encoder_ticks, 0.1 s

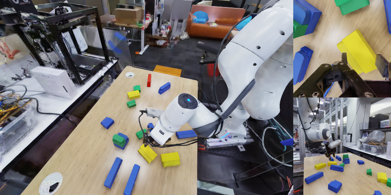R joints -1 3 26 -150 -21 170 -62, 451 237 89, 28 9 -95, -91 -27 -30, 52. Camera 452 489 696, 10 -69 -72, -98 -18 4
2039,2085,2345,345,1808,3988,1344,52

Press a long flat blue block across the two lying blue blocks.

2009,2055,2374,338,1982,3952,1126,51
